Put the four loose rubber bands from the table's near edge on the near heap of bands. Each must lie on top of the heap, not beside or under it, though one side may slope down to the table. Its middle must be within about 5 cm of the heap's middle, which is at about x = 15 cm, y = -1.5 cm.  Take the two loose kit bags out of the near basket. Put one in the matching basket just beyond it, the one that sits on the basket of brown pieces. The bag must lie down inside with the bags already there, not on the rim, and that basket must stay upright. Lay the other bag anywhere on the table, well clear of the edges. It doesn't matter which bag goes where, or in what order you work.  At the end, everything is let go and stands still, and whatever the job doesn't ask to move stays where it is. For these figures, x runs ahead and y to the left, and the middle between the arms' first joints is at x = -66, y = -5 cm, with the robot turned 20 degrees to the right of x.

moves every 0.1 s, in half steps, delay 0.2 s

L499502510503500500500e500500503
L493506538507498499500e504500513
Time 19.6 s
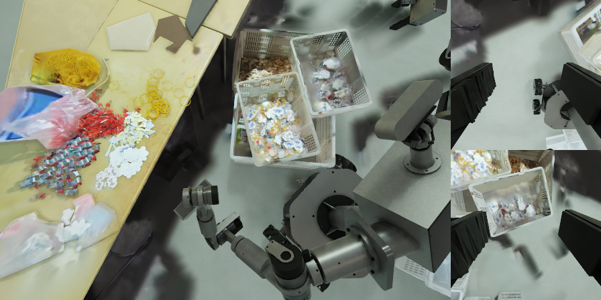C577 R656699418481596522510479597072e716675423 L477748255502600501570498571072e492732222

L482508573516496499500e507498527
L474510604521496502500e511498537
L461510626524496504500e512494547
L447508637527496507500e515492555
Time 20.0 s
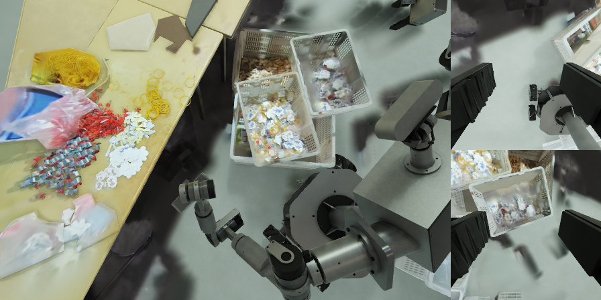C577 R656699418481596522510479597072e716675423 L472749269502599512569490572072e493731227

L434504644527496513500e518488558
L427500642522498520500e518484561
L423496635520502526500e519482560
L427492625517506528500e519480557
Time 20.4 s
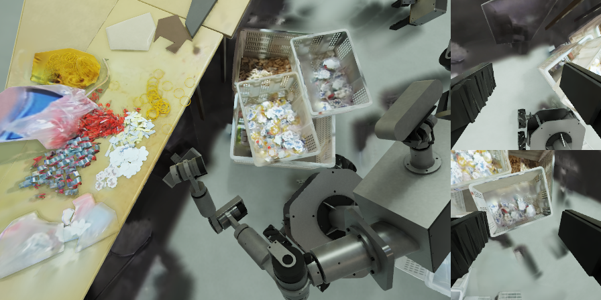C577 R656699418481596522510479597072e716675423 L457750299491595531568484571072e496729238

L433488611512506530500e519480554
L440484596508508528500e518480547
L454484579505508526500e514482540
L470486558504506518500e513486527
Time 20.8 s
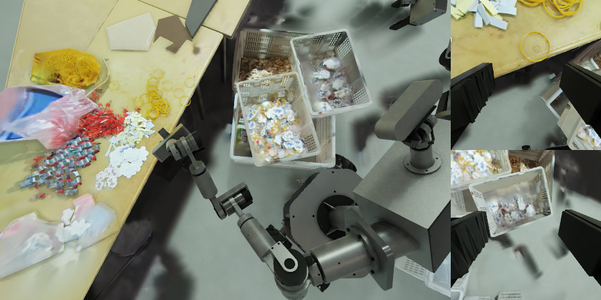C577 R656699418481596522510479597072e716675423 L441747323472587541575493566072e499725249

L486494534501504510500e507492516
L496500513e503498506
L501502504
L503502503
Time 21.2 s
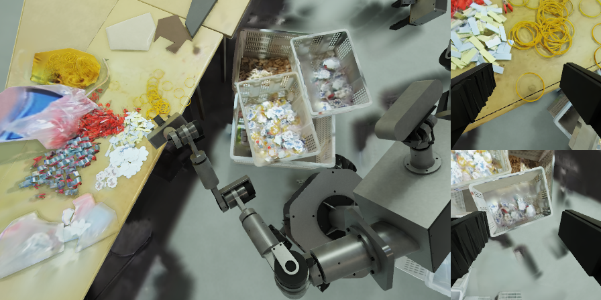C577 R656699418481596522510479597072e716675423 L437745331465583544577498564072e501722253

L503504503
L501504501
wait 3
L503512500
L504524501
L504530501
L503530500
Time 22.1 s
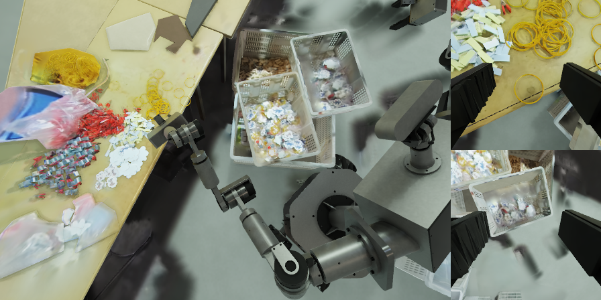C577 R656699418481596522510479597072e716675423 L437747332465583544577499564072e501723253

L503530500499502501500
L503530500
L503520500
L501514501
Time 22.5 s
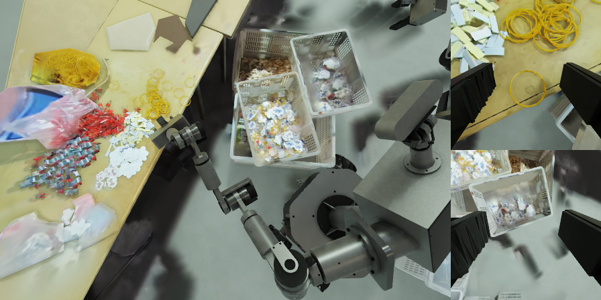C577 R656699418481596522510479597072e716675423 L437753332465583544577499563072e503725251

L500512500
L500508500500500500490
L500504500500500500490
L500502500500500500486
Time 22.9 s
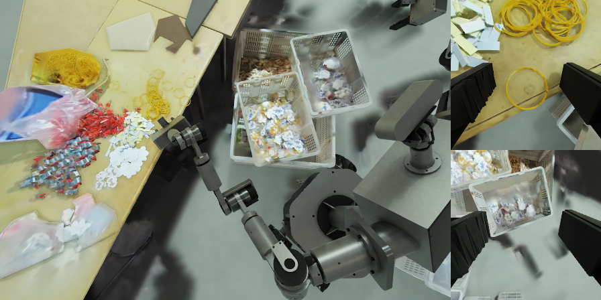C577 R656699418481596522510479597072e716675423 L438755332465583544578499563066e503726250

L500502500500500500488
L501502499500500500485
L500502497500500500488
L500490500
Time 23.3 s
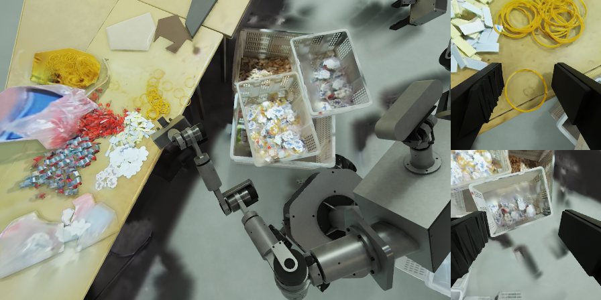C577 R656699418481596522510479597072e716675423 L437755333464582545578499563046e503726250

L500476500
L480464525
L460456551500500500507
L453448558
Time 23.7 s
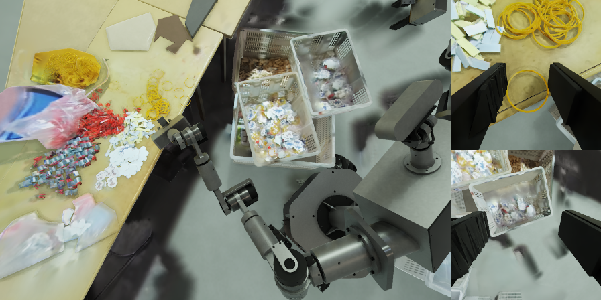C577 R656699418481596522510479597072e716675423 L437752334465583544578499563045e502722253

L454450559
L474468534
L493486510
L500500500
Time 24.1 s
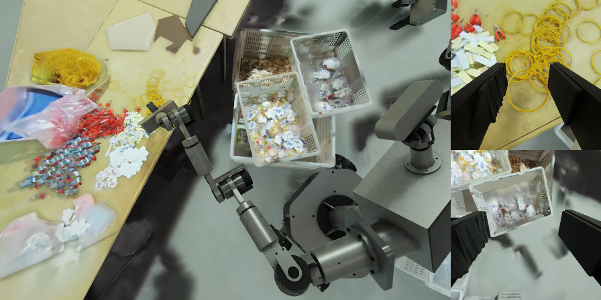C577 R656699418481596522510479597072e716675423 L428742345465582545577499563045e497711261

hold
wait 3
L494510506
L490520510
L489522511
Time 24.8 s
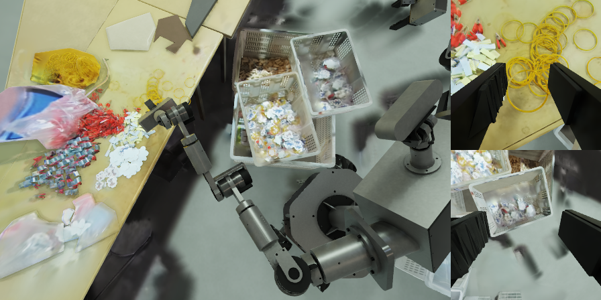C577 R656699418481596522510479597072e716675423 L428744345465583544577499563045e497709262

L489522514
L490520513501500499500
L489520511
L489520511
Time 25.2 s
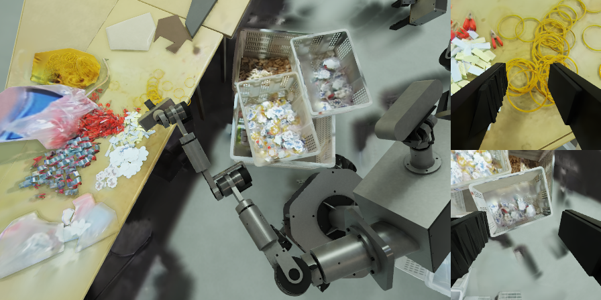C577 R656699418481596522510479597072e716675423 L426749348465583544578499563045e496707263

L491514508
L497506503500498500514
L500500500500498500509
L500502500500500500509
